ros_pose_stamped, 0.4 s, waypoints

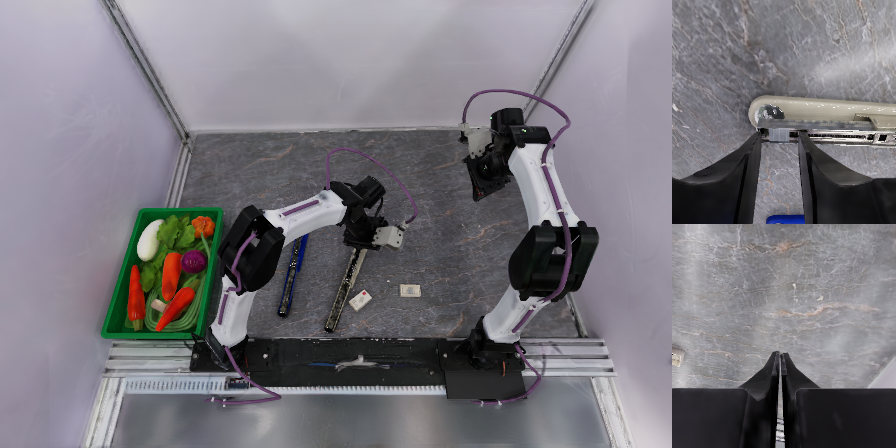R 361 -312 179, 31 12 -94, 35 -94 0, 0. L 293 -28 51, -4 -38 -92, -94 33 -10, 26. Camera -162 16 963, 49 3 -87, 0 -100 -3
right_pose: {position: {x: 0.3614, y: -0.3120, z: 0.1791}, orientation: {x: -0.969, y: -0.177, z: -0.167, w: 0.032}}
right_gripper: {position: 0.0000}
left_pose: {position: {x: 0.2926, y: -0.0280, z: 0.0512}, orientation: {x: 0.558, y: -0.807, z: 0.148, w: 0.126}}
left_gripper: {position: 0.0265}

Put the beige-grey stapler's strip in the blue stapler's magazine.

left_pose: {position: {x: 0.2891, y: -0.0258, z: 0.0469}, orientation: {x: 0.559, y: -0.807, z: 0.139, w: 0.130}}
left_gripper: {position: 0.0188}
